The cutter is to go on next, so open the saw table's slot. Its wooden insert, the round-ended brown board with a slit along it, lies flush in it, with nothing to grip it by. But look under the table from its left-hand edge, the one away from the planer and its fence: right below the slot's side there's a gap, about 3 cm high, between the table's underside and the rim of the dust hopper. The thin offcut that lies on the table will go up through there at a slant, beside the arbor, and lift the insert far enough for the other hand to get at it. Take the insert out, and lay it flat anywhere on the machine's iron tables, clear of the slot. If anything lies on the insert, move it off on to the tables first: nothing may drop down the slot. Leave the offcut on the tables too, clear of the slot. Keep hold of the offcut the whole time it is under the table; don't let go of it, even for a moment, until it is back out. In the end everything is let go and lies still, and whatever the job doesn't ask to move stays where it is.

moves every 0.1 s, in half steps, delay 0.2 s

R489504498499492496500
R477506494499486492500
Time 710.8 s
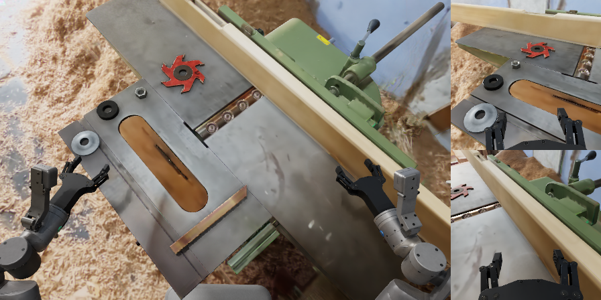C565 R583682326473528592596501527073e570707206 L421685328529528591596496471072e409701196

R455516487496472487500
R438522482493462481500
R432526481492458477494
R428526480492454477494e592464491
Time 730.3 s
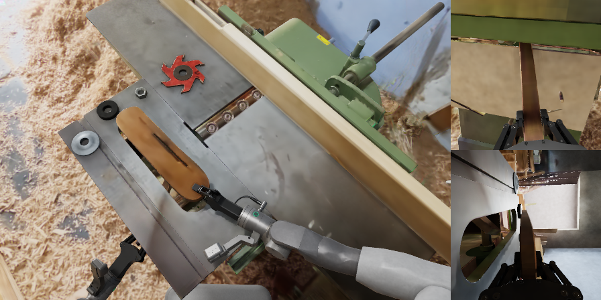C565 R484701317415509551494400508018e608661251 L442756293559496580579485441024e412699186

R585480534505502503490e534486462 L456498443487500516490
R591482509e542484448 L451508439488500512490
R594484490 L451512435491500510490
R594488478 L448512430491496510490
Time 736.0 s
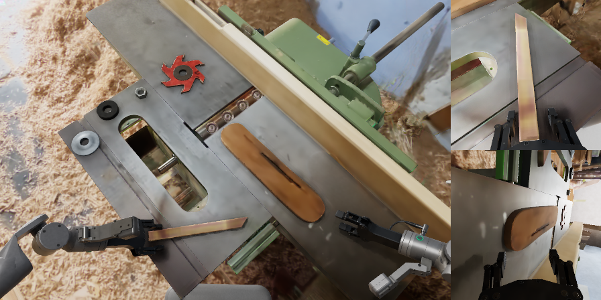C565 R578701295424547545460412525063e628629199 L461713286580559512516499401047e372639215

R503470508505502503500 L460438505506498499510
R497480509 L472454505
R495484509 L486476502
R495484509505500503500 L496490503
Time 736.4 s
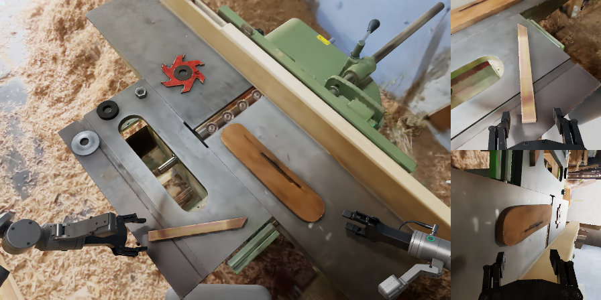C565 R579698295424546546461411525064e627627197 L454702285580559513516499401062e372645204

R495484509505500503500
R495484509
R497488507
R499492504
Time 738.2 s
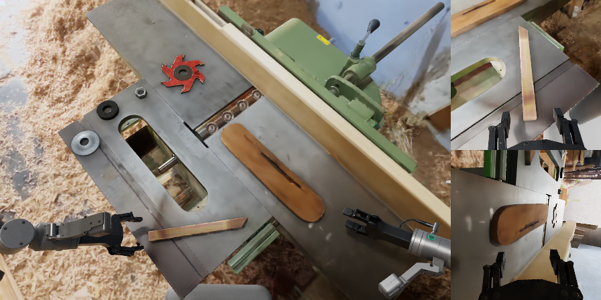C565 R579696296423544547462410523064e627627197 L453700285580558514516500401062e372646202

done
